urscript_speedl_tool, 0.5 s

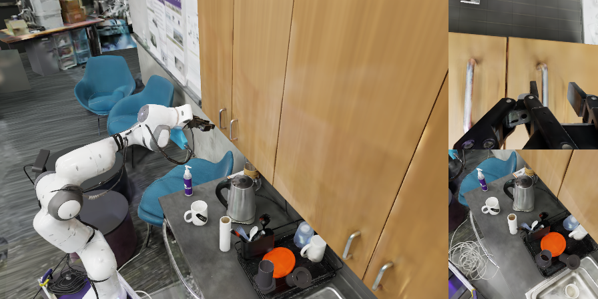R -65 741 1257, 70 47 54, -61 0 79, 40. Camera 1341, 0 57 82, 100 0 0

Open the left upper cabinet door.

speedl(in_tool([-0.037, -0.001, 0.060, -0.01, 0.01, 0.00]), a=5)
rq_move(167)
